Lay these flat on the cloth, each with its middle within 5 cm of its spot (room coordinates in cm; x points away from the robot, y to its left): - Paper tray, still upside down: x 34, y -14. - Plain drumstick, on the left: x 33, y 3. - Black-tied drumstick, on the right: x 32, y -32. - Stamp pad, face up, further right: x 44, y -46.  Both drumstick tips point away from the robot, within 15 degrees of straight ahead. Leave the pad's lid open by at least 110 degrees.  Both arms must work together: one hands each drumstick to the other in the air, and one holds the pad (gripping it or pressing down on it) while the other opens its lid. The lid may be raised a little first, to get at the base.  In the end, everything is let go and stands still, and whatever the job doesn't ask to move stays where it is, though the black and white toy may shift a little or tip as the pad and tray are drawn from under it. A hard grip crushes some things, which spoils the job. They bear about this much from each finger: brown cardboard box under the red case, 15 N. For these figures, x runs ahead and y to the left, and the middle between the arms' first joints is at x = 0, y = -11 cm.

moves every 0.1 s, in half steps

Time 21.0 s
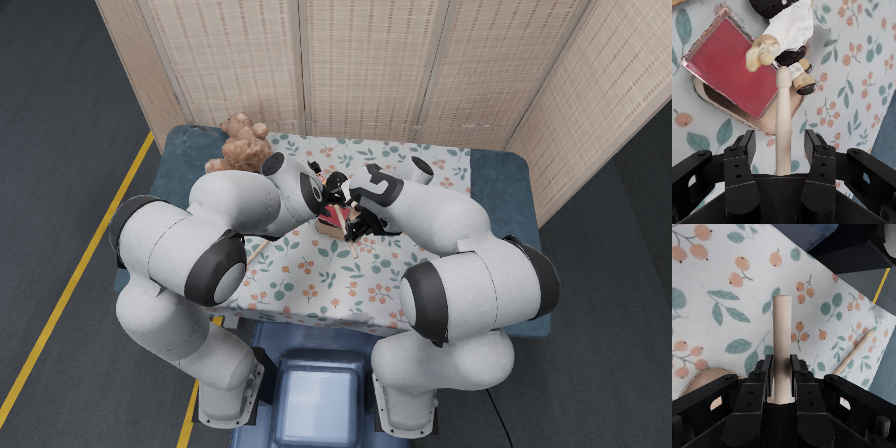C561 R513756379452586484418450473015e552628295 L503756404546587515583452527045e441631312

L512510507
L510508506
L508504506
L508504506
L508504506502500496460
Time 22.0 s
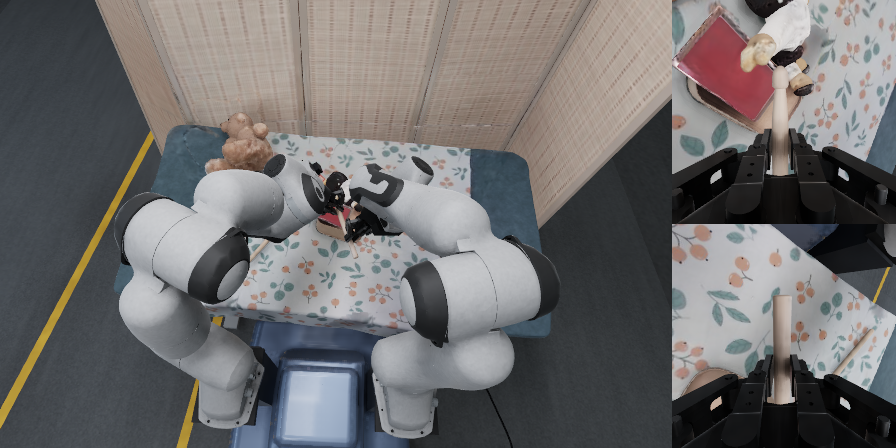C561 R513756379452586484418450474015e552628295 L504757404547587515582450527015e442632313

L498500502500500500485
L498500502500500500485
hold
hold
hold
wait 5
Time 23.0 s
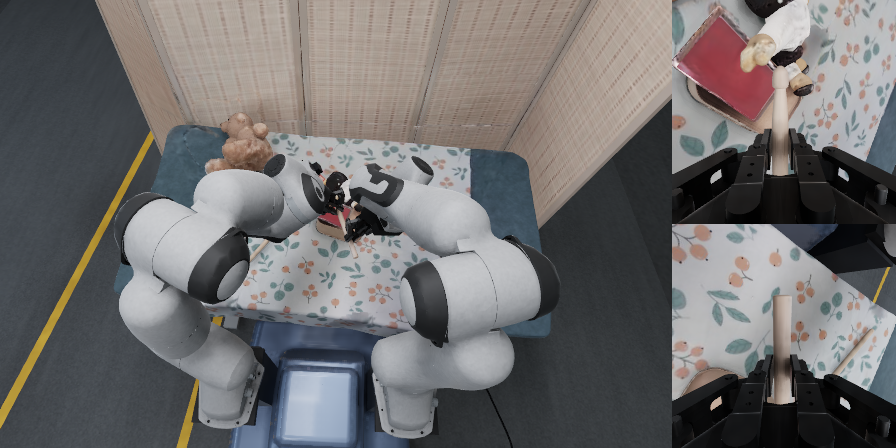C561 R513756379452586484418450474015e552628295 L504757405547587516582450527015e442632313

R500500498500500500535
R500500498500500500535
R500500498500500500535
R502500500500500500526
R504500500500500500517 L504498494
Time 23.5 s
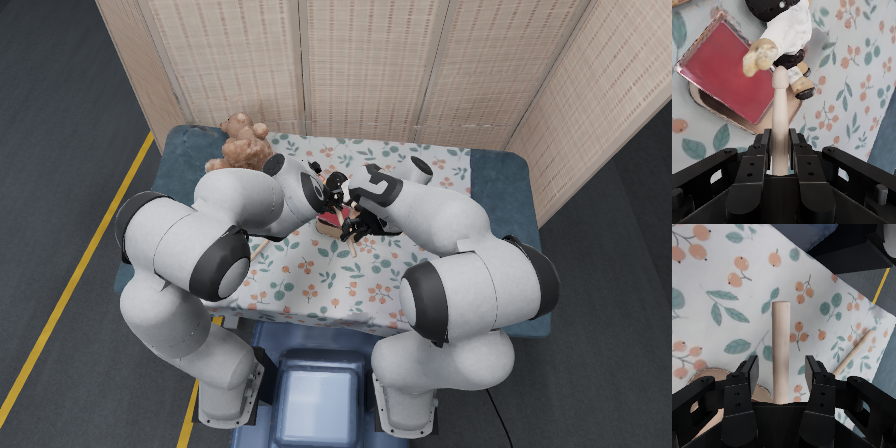C561 R513756379452586484418450473046e552628295 L504757406547587516582450527015e442632314

R504500500500500500508 L506498494
R504500500 L506496494
R504500500 L506496494
R504500500 L504496494
R504500500 L504496496
R504500500 L502496496
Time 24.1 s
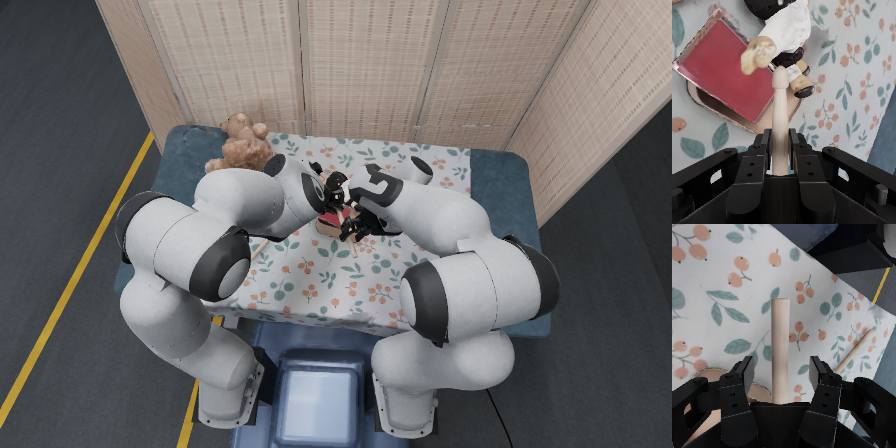C561 R513756379452586484418450474050e552628295 L504757405547587515583450526015e442632314

L500496496
L498496498
R516474503 L475510489498504508490
R530448509 L453522478497510516490
R531446511 L451524476497510516490
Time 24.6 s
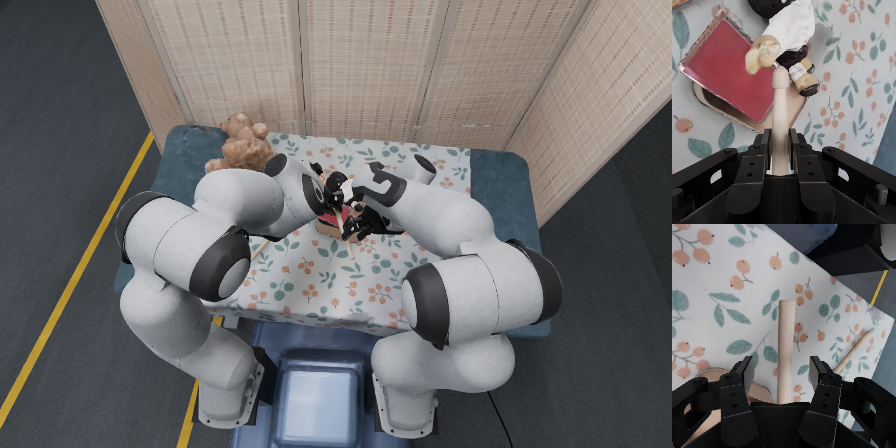C561 R515753379452586484418449473050e552628293 L502759404544589514585453524015e442632314

R531444521504498498500 L435530469495512522490
R525448527506494498500 L422534463495516526490
R519458527506492498500 L422532463495514526490
R513472523510482498500 L416534460493516526490
R509484518514474497500 L412536456493516528490
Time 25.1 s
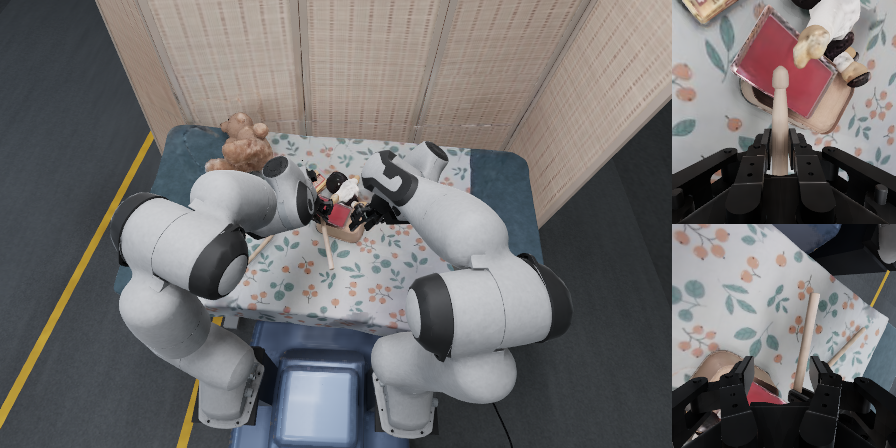C561 R520744382453587486420451467050e553628289 L491766400531595509594468515015e441632314

R505494514516470497500 L418532458493516526490
R503496512518468499500 L416534456491516526490
R501498514520464499500 L414534454491516528490
R501498514520466499500 L420532458493516526490
R499496516522464499500 L418536456491516528490
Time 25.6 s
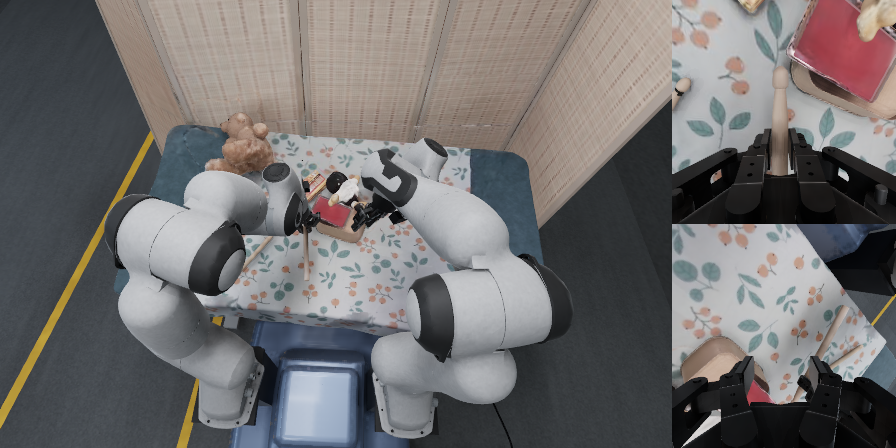C561 R521744383455588486428455447050e553628289 L477773394514599504599486505015e439632314

R497496518526460499500 L416540456491520532490
R497498518522468497500 L432532463493514526490
R497500520524466497500 L437546469495508518490
R499500522526464497500 L441560471495504512490
R499500522522470497500 L447560478496502508490
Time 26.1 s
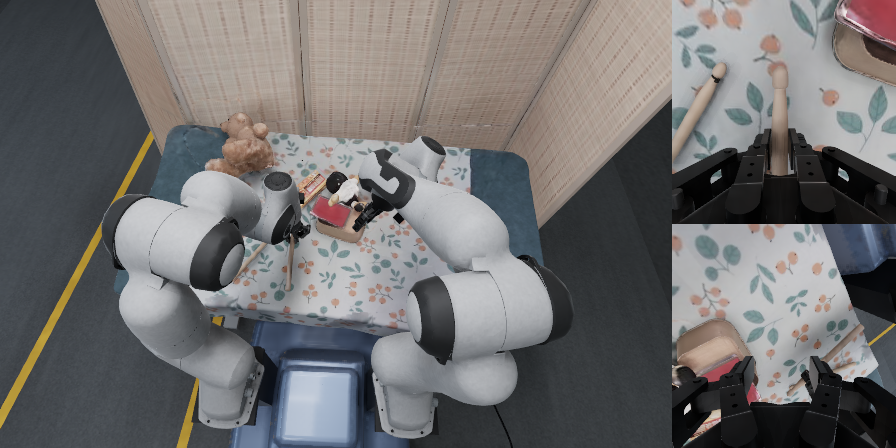C561 R521743384457590488442462428050e553628288 L467780388502600501600498497015e439632316

R499500522524466497500 L455572484498502506490
R499500524528460499500 L461578490
R497502526532454499500 L472572493
R497502528532452499500 L478564497
R497502526534452496500 L484550501
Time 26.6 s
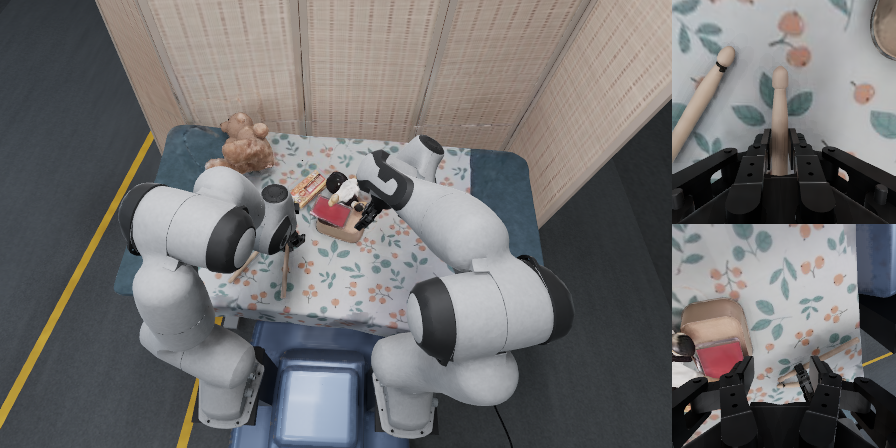C561 R521743387460591491462475411050e554628288 L463790386500600500600500498015e442636324

R497504526534452496500 L488538503
R497504526534452498500 L490526506
R497504524534452498500 L490520508
R499506524534452498500 L492514508
R499506522532452499500 L492514506
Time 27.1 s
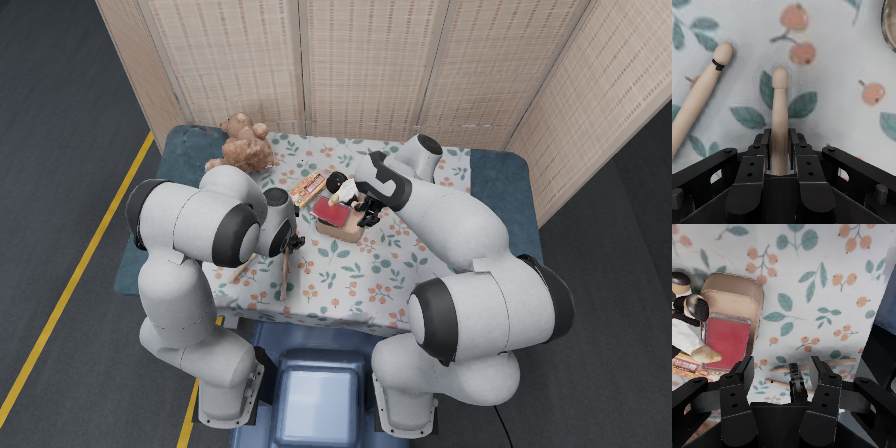C561 R521742390461592497491493401050e554628288 L462793386500600500600500498015e443637326

R497508522532452499500 L492512506500504500527
R495508522534452498500 L490512506500504500527
R495508522534452498500 L492482504500502500526
R493508522534452498500 L494450502498502500517
R493506522532452501500 L482426493498508500508
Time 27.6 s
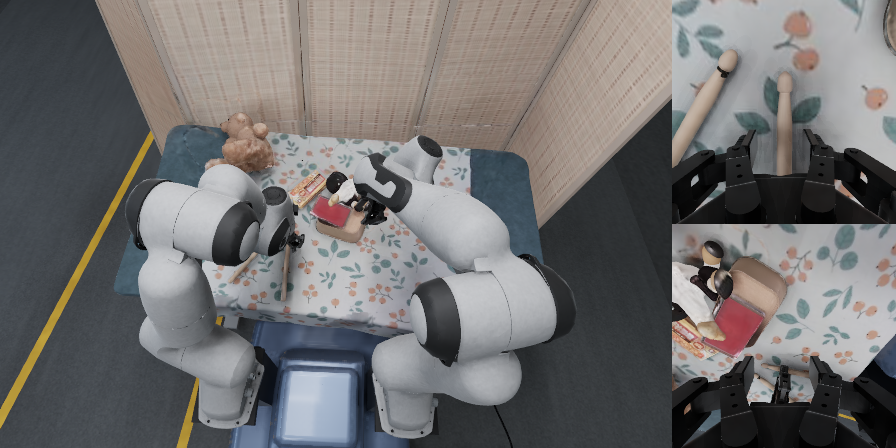C561 R522742393462592502522511403050e555628288 L461792387500600501600500496042e442637326

R491506522532452501500 L465410480498516500500
R491506522532454501500 L436418465498528500500
R489508523530456503500 L416434448498536500500
R489508519524468503500 L421454444498532502500
R491508520524468503500 L421468438496534502500
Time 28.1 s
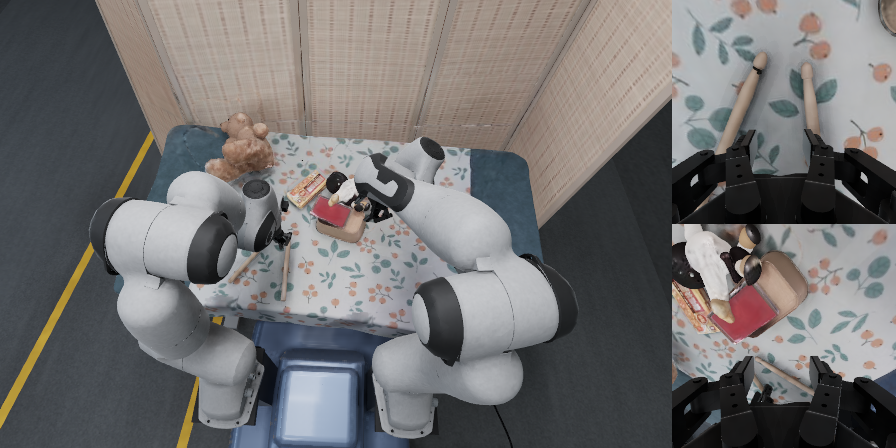C561 R522742395460591506547526416050e555628288 L451782385500600502598500479042e435632315

R491508520526466501500 L421474438496538502500
R491510520522472501500 L433478443496534500500
R489510521522470501500 L429482443496534500508
R489510521522470501500 L431484445498534500508
R491512522522472501500 L434488447498534500505
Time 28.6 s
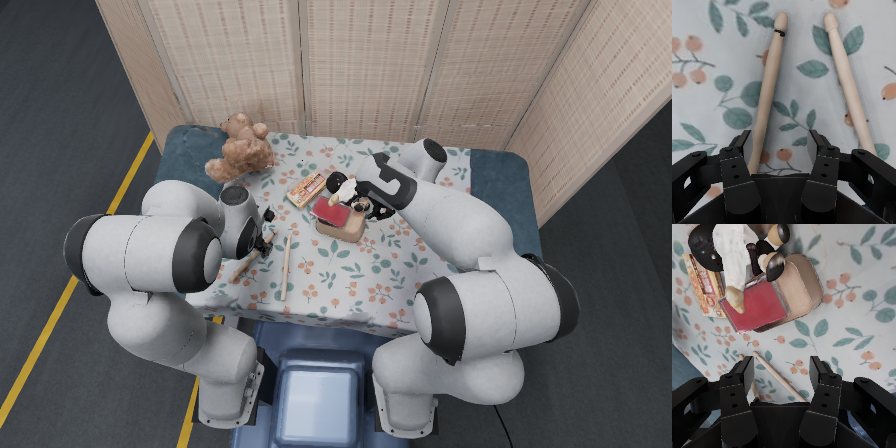C561 R521741397458590509562536431050e556628288 L438782378499600500591501458050e430630309

R491512520516480501500 L454488458498524498500
R493514518516482499500 L464488464500520498500
R491514520516482499500 L470488467500518498500
R491514520516482499500 L473490469500518500500
R491514518514484501500 L475490469500514500500
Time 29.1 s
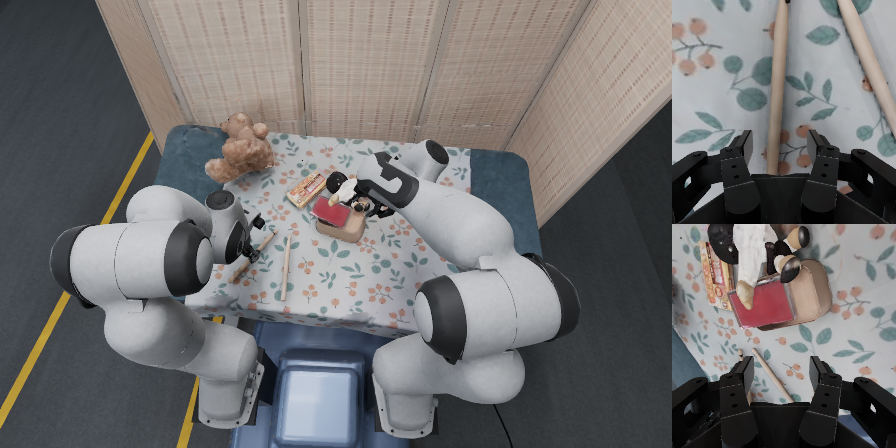C561 R521741398456589511570541442050e556628289 L430782375499600499585500447050e427629306

R493514518512486499500 L477490473502512498500
R493514518510488500500 L481490475502510498500
R493514522516480499500 L489490478502508498500
R491512526524468501500 L495490482
R491512530528462501500 L499490484
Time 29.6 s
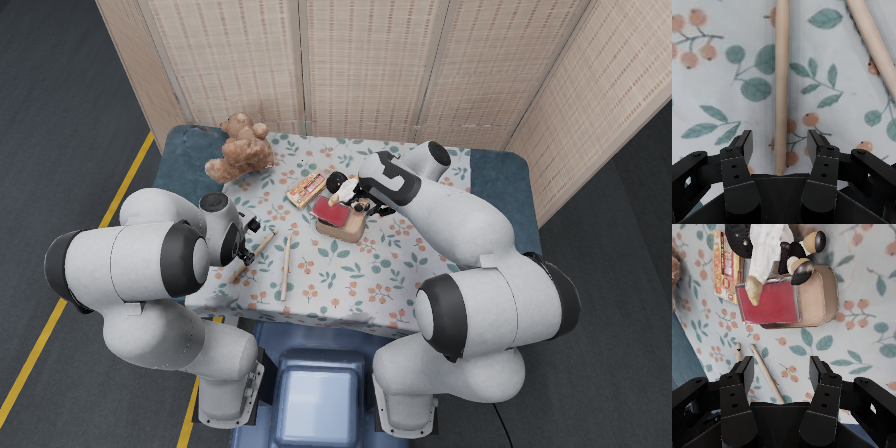C561 R521741399454588512577546456050e557628289 L427782373499600499582500443050e426629304

R491512532530458501500 L501490484
R491512530522470499500 L501490486
R491512528514482499500 L501490486
R491512526508492500500 L501492488
R491510524506498500500 L502494490
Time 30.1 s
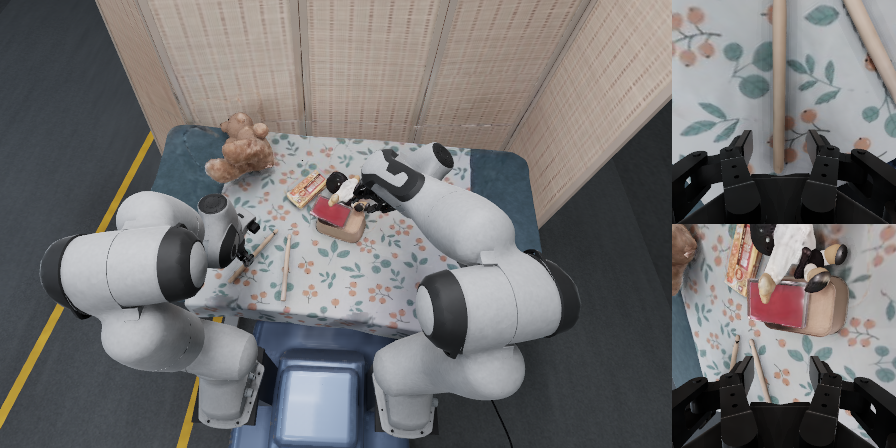C561 R521742400452587513582550473050e557628291 L427781372500600500582500443050e426629303

R491510522 L502496494
R491510522
R493510520
R497508514
R498506508
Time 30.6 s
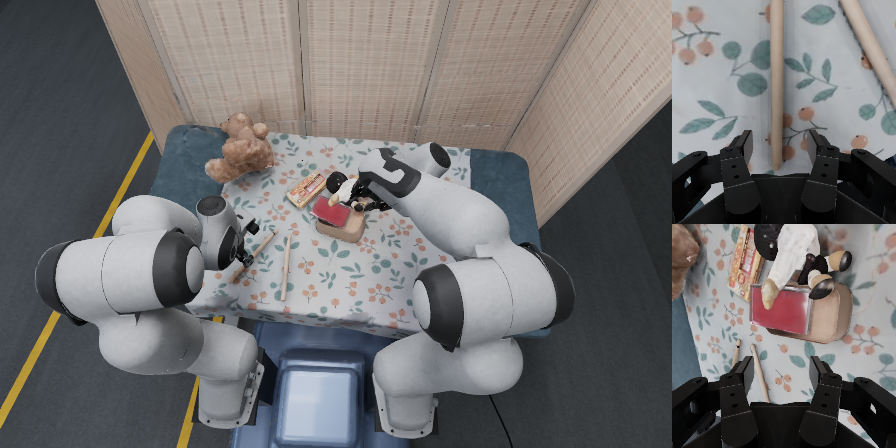C561 R520743402452587514583550474050e556628293 L427780371500600501582500443050e425628300

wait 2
R500496498
R500496498
R500496496
R500496496
R500496496
R500496496
R500496496
R500496496
R500496496
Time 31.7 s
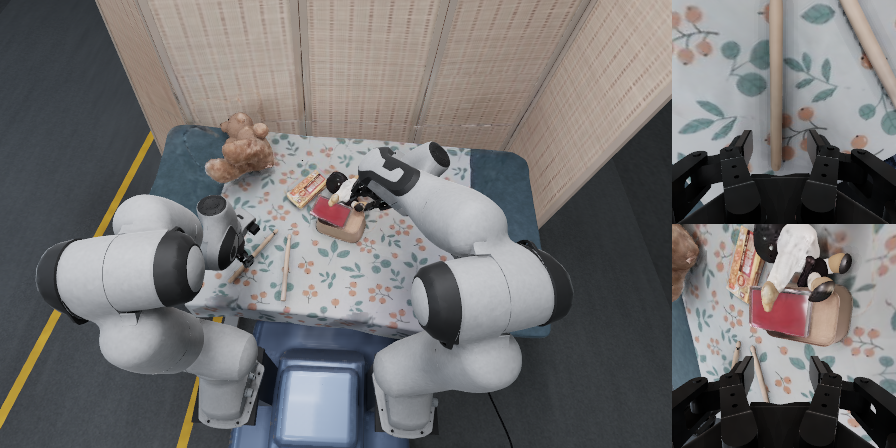C561 R520743403452587515583550474050e556628294 L427780371500600500582500442050e425628301

R500498496
R500498496
R502500496
R502502496
R502502494
R502502496
hold
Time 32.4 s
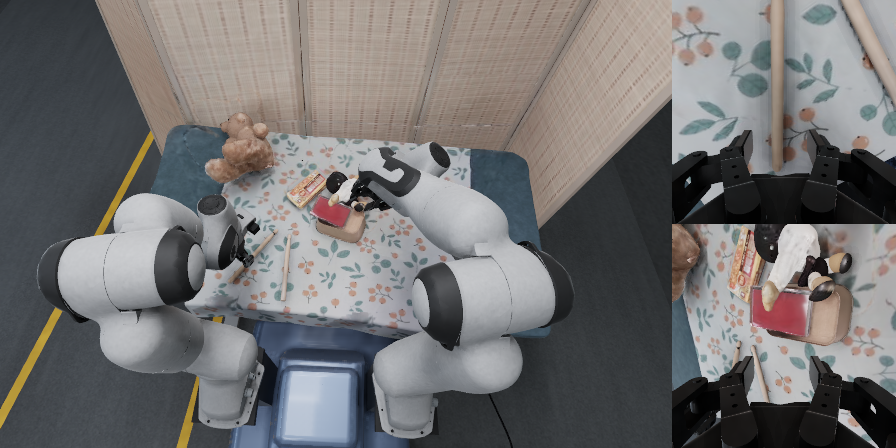C561 R520743403452586515583550474050e556628293 L427781371500600500582500442050e426628302

hold
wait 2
L498524500500500500491
L496548500500502500491
L496562500500502500493
L494570498
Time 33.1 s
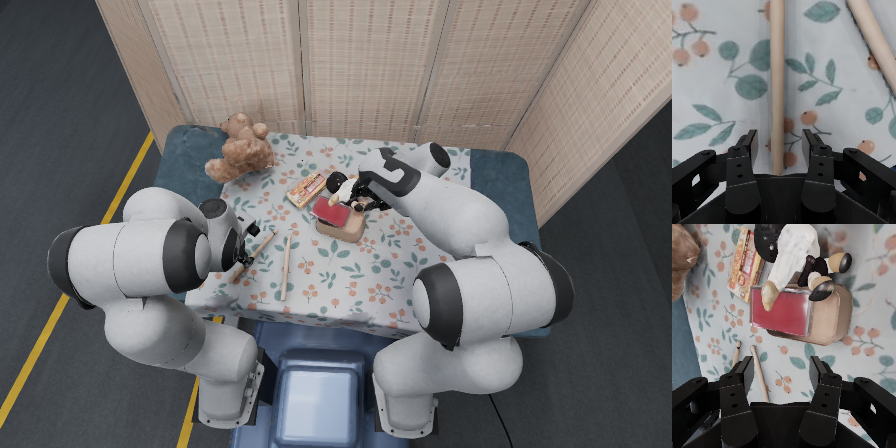C561 R520743403452586515582550474050e556628293 L427785371501600501582500442040e427629308

L494562498
L494552502
L498538506
L500526506
L498518506
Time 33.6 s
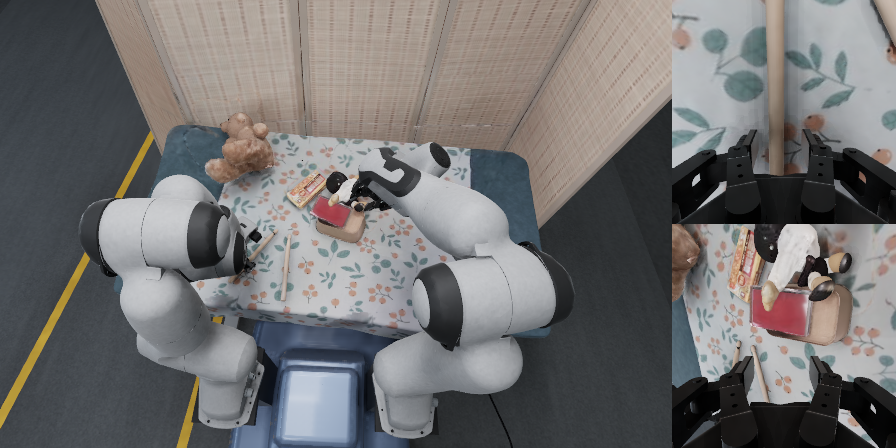C561 R520743403452586515582550474050e556628293 L427793371500600499581500442040e431633319

L496512506
L494508504
L496504504
L496502504
L498502504
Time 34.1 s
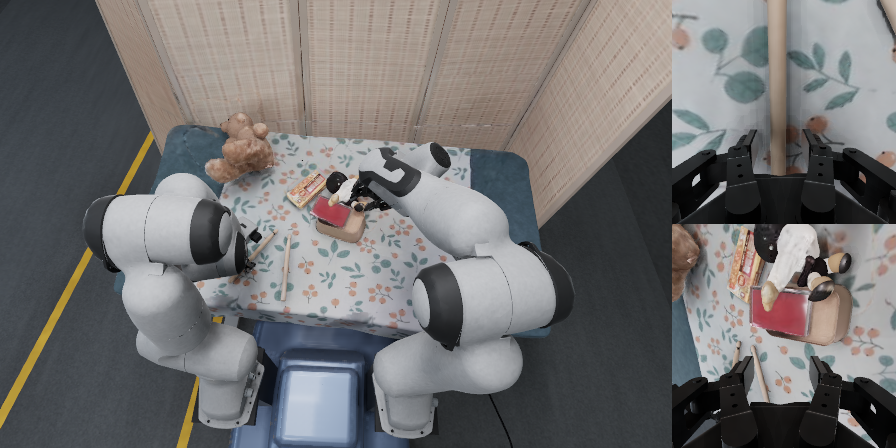C561 R520743403452586515582550474050e556628293 L426794371500600500581500442040e432633321

L498502502502502500460
L498502502502502500460
L498502500500500500464
L500502500500500500474
L500500500500500500484
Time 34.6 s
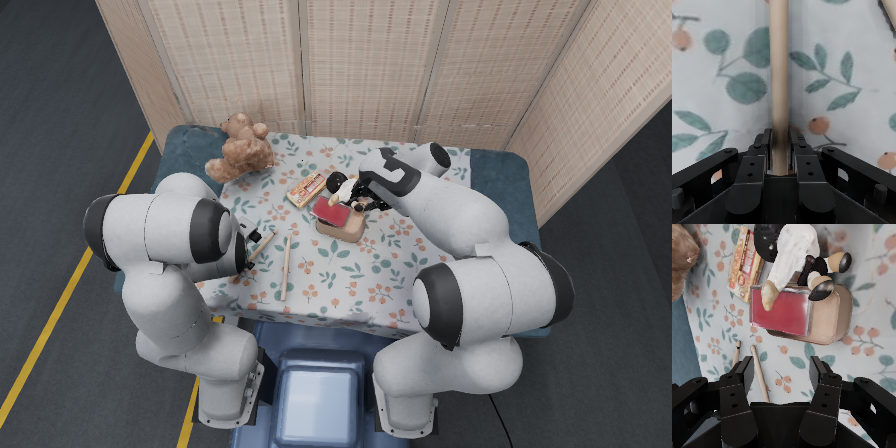C561 R520743403452586515582550474050e556628293 L426794371500600500581500441014e431634321

L500500500500500500486
L500500500500500500486
L500500500500500500486
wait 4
L500478500
L500458500
L502440498
L510424496
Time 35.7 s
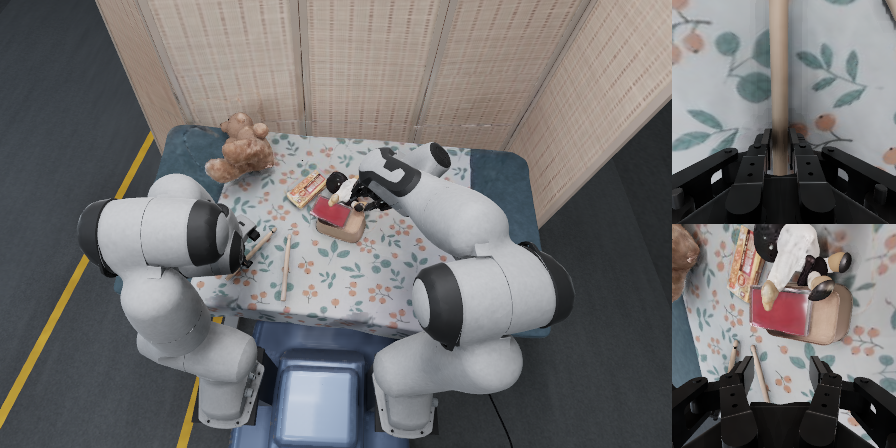C561 R520743403452586515582550474050e556628293 L424791373498600501580502440014e430633319

L514436489
L515452485498496496490
L513470479
L511482477
L509488478
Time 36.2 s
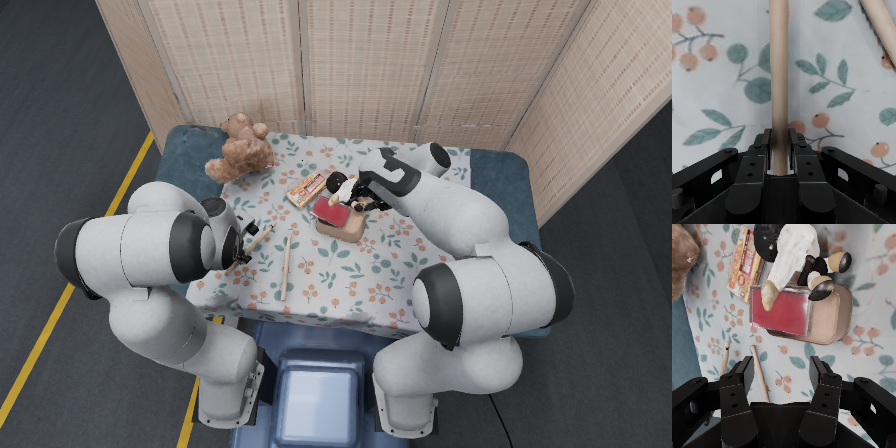C561 R520743403452586515582550474050e556628293 L425786373499600501580501440014e427630310

L509488480
L509488486
L508488492
L504492496
L502496498
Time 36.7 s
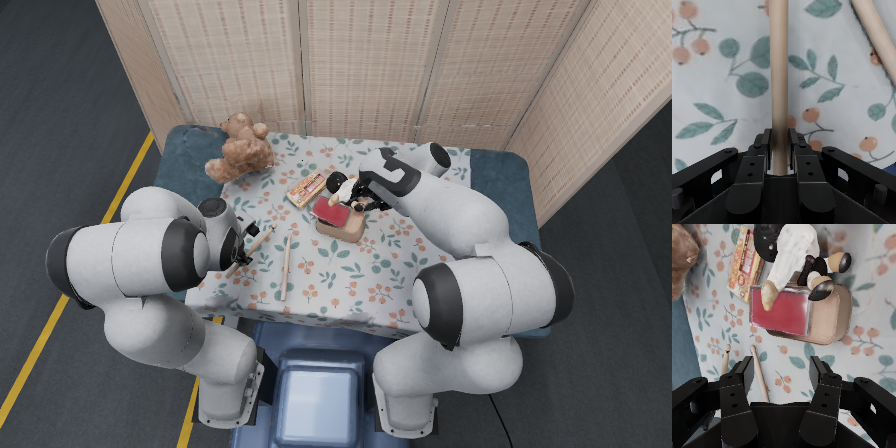C561 R520743403452586515582550474050e556628293 L426784371500600500581500441014e426629307

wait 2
L498504502
L498504502
L498504502
L498504502
L498504502
L498504502
L498504502
L498504502
L498504502
L498502504
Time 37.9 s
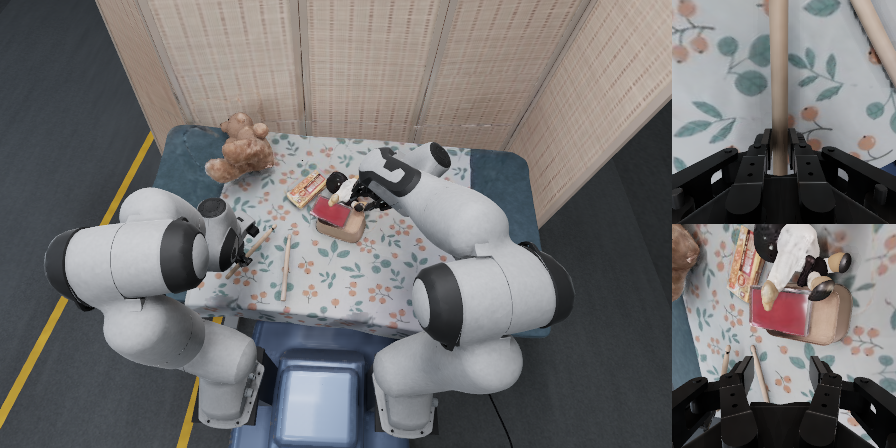C561 R520743403452586515583550474050e556628293 L426784371500600499581500441014e426629306

L498502504
L498500506
L500500504
hold
L522478503500498496490
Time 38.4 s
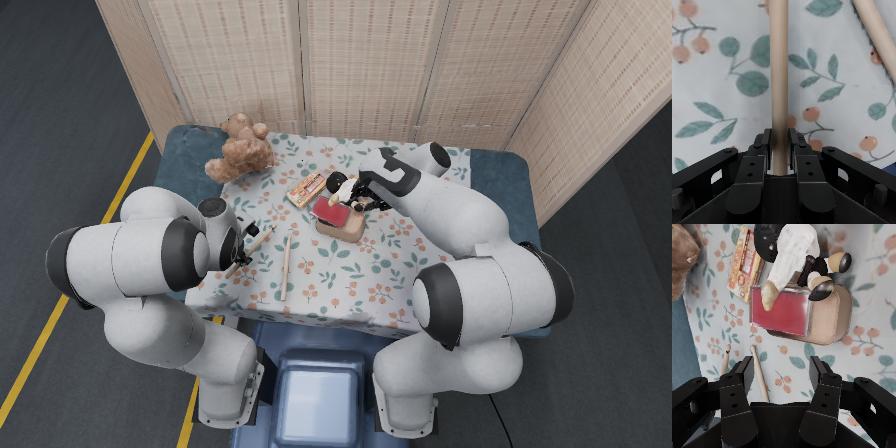C561 R520743403452586515583550474050e556628293 L426784371500600499581500441014e426629306

L546454506498494492490
L582426506493490486490
L611400509491486482490
L618400507491486480490
L612410503491486478490
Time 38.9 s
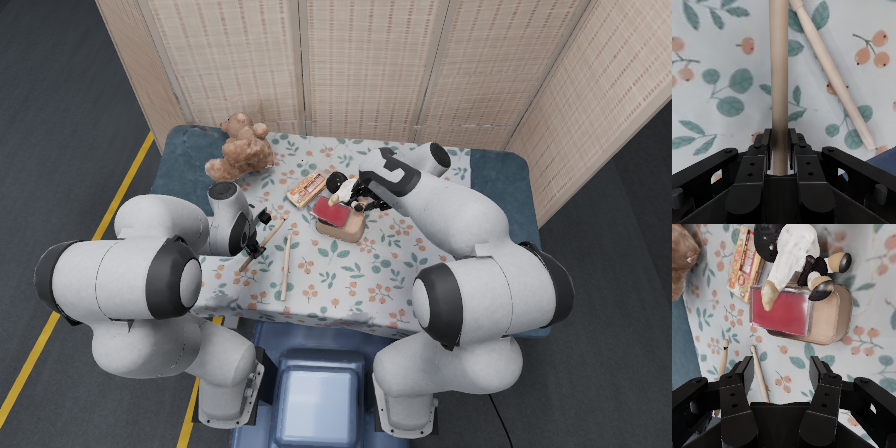C561 R520743403452586515582550474050e556628293 L440773374506600495583492446014e425628298

L602424497491486480490
L572448493493488484490
L572456493491488484490
L580460494491488482490
L592458498489488482490
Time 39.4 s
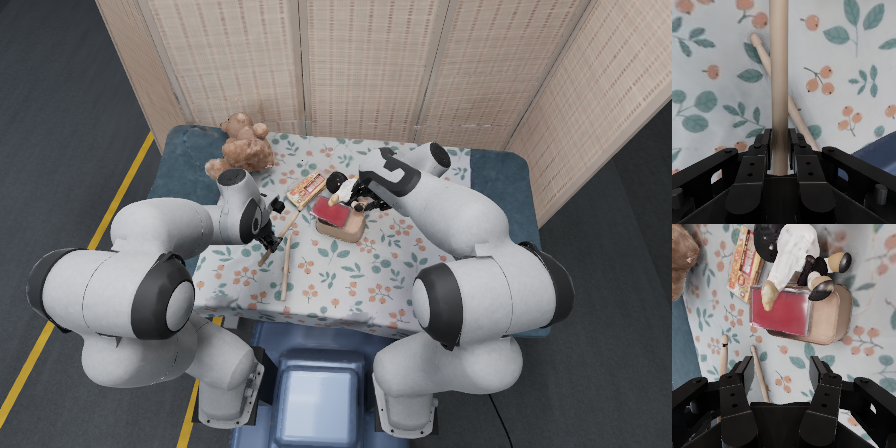C561 R520743403452586515582550474050e556628293 L454765375516598491586482452014e424628293

L576464497491490486490
L580468498491490484490
L584472498491488482490
L594474500489486480490
L574480501491490486490
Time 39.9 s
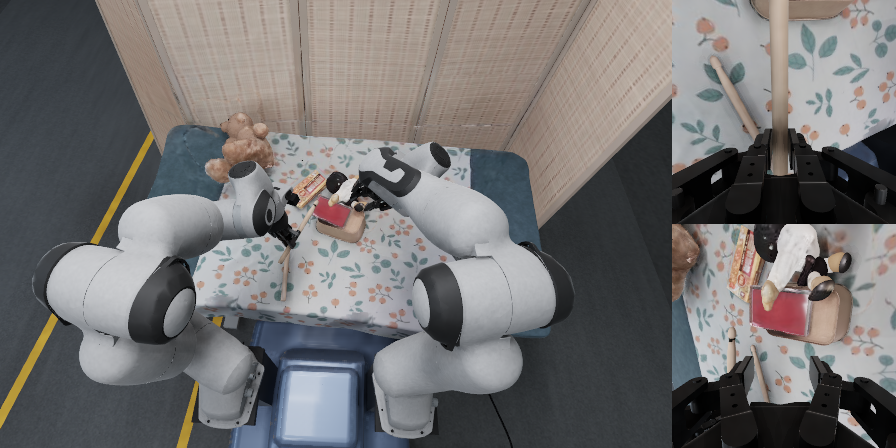C561 R520743403452586515582550474050e556628293 L469760376526596489586472458014e425628294

L578484502489490486490
L584486504489488484490
L596486506489486482490
L578490502491490486490
L580492504491490486490
